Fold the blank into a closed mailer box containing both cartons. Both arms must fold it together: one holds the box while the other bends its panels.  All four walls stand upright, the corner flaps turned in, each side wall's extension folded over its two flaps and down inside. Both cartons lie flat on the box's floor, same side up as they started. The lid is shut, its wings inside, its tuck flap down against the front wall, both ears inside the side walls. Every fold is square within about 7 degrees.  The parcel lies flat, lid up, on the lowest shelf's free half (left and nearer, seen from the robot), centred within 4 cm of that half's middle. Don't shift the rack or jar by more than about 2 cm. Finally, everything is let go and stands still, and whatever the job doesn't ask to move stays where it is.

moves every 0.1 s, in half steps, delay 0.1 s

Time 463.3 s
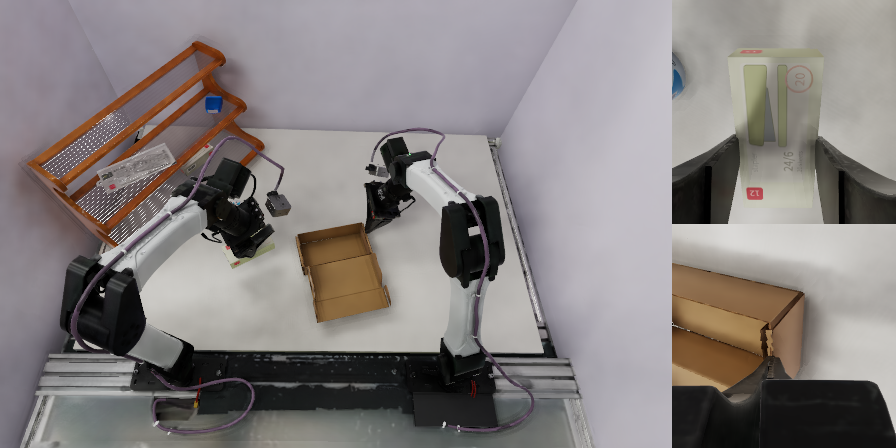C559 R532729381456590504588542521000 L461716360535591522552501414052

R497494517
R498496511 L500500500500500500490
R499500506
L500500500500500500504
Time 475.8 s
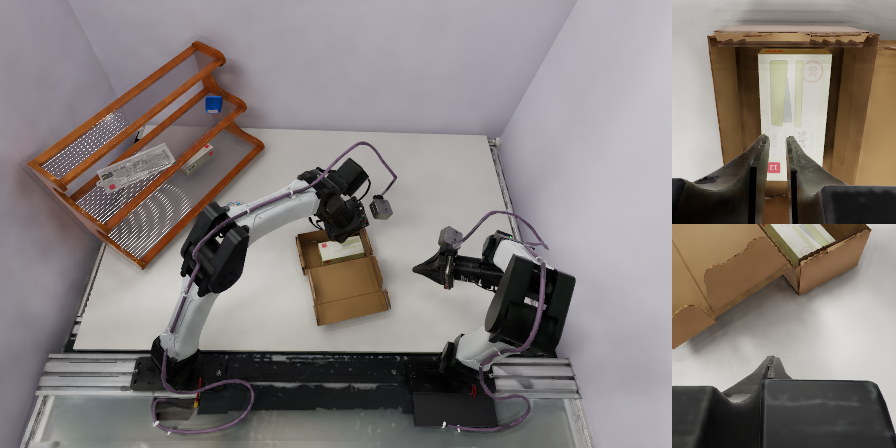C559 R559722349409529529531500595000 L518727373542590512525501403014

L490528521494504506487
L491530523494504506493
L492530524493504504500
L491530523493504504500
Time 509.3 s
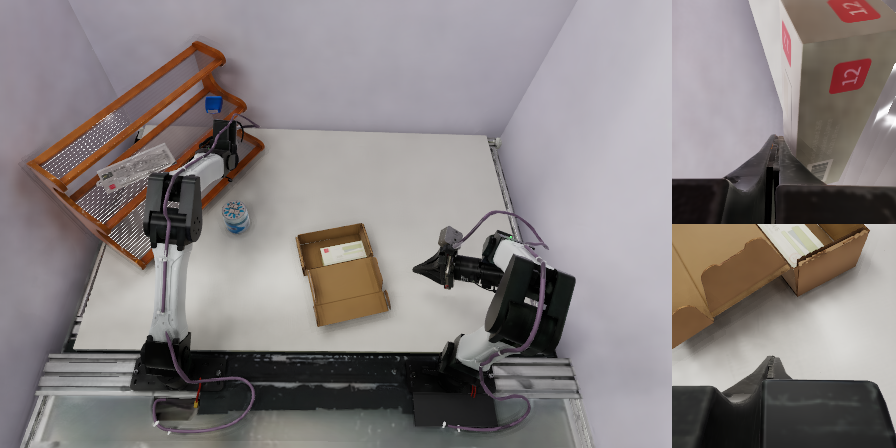C559 R559722349409529529531500595000 L401729436429546553536589471000

L520510494
L522510493
L528510491
L532510491
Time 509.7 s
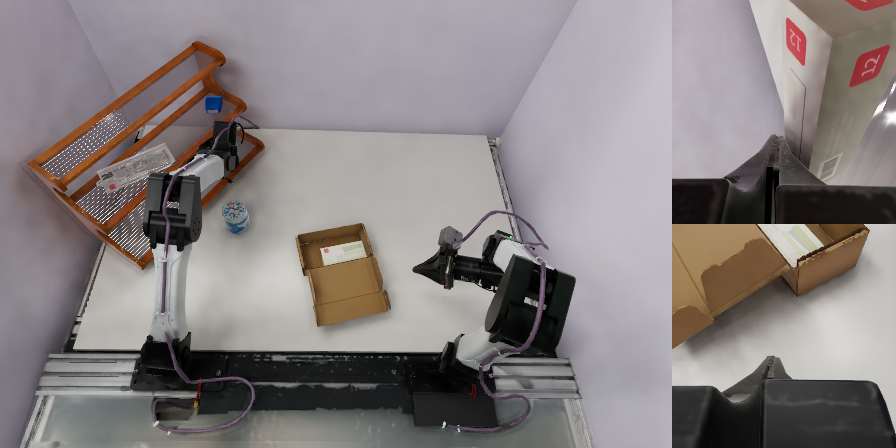C559 R559722349409529529531500595000 L401729434428545552535589471000

L535510491
L532510493
L532510493
L532512493
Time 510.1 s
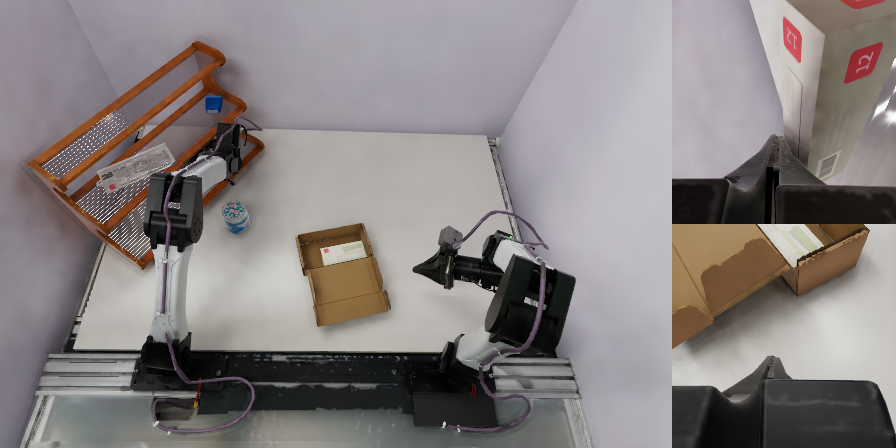C559 R559722349409529529531500595000 L403729433427545552535589472000

L530512495
L527512497
L524512501
L523512502
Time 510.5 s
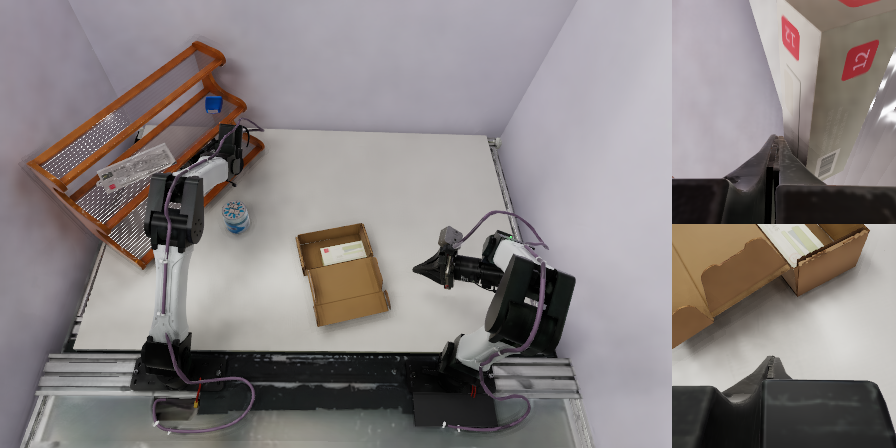C559 R559722349409529529531500595000 L404729432427545552535589472000

L523512502
L523512502
L520512501498504497500
L517512501498504497500
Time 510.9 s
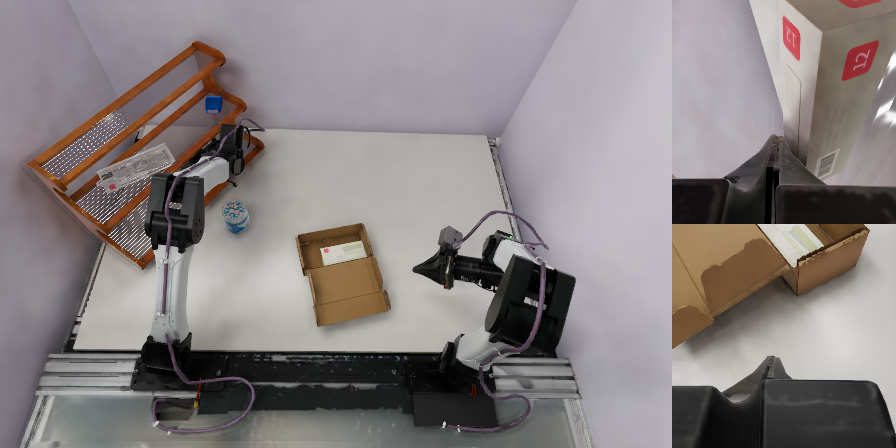C559 R559722349409529529531500595000 L405729432427544552535590473000

L511510502
L506510501
L504510502
L504510502
L504510502
L504510502
L504508502
L504508502
L504508502
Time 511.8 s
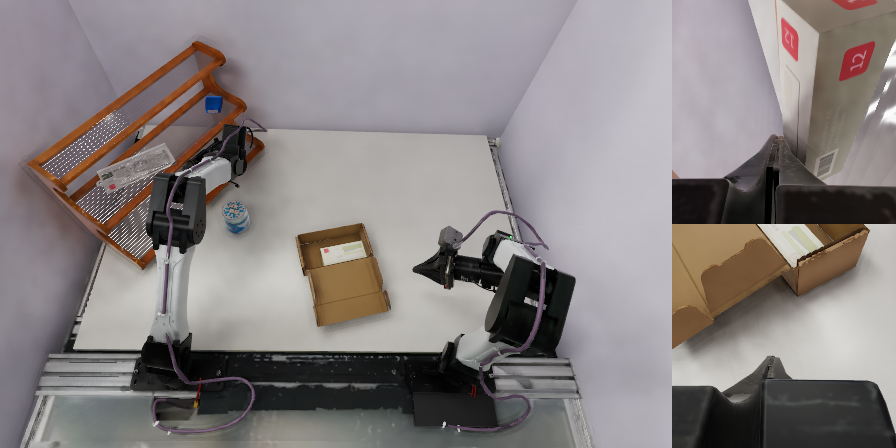C559 R559722349409529529531500595000 L407729432427544552535590473000

L502508503
L502508503
L501508502
L501508502
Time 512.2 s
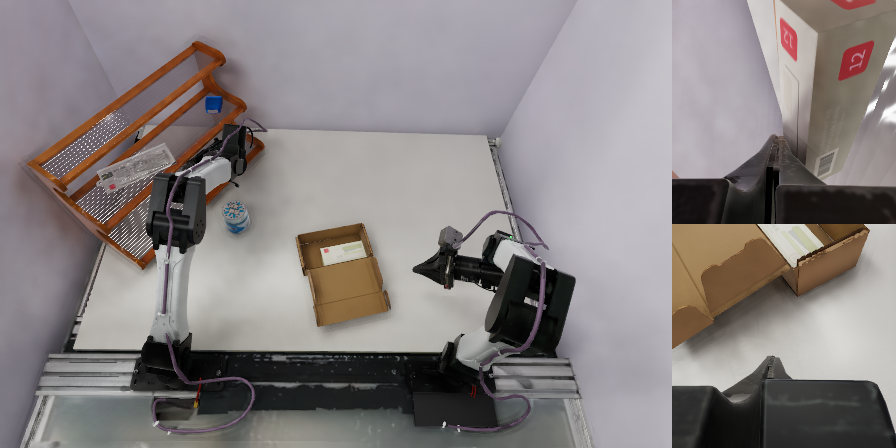C559 R559722349409529529531500595000 L407729432427545552535589472000

L509508499
L516508494
L522508490
L529508486
L527508487
L525508483
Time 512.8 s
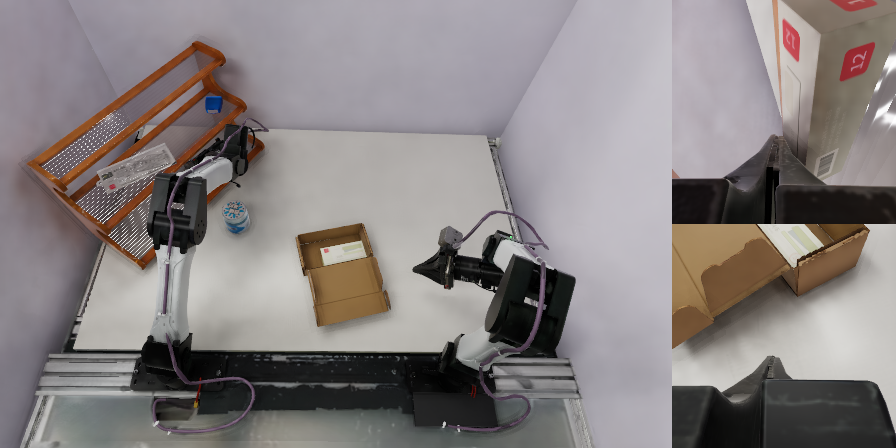C559 R559722349409529529531500595000 L409729432428545553536589473000

L520508480
L514508478
L515508476
L516508473
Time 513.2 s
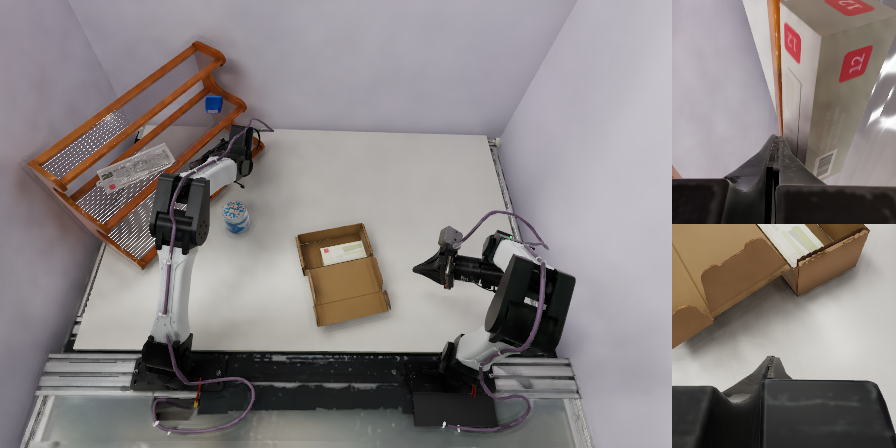C559 R559722349409529529531500595000 L412729432429545554536589473000

L514508471495498503500
L509510475495498503500
L502508477493498504500
L497510481493498504500
